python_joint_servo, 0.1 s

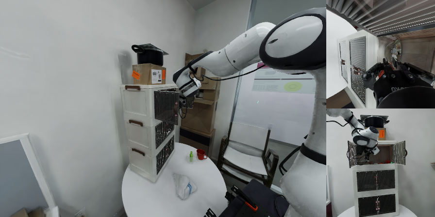R joints -21 9 19 -110 63 141 4, 718 63 635, 55 57 -60, 50 35 79, 24. Camera 71 404 831, 84 -48 -26, -50 -87 -2
arm.servo_j([-0.362, 0.163, 0.334, -1.916, 1.100, 2.462, 0.075])
arm.gripper.move(0.024)

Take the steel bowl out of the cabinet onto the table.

arm.servo_j([-0.350, 0.260, 0.332, -1.788, 1.038, 2.412, 0.150])
